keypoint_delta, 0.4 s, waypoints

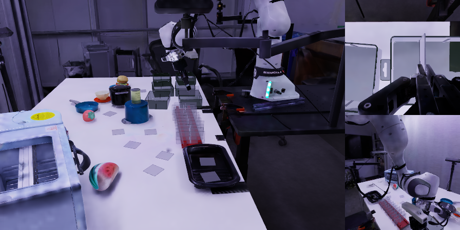R 85 455 1484, 36 93 2, 5 0 -100, 7. Camera 534, 0 38 92, 100 0 0

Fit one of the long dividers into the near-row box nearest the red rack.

R499506499502500493501500507
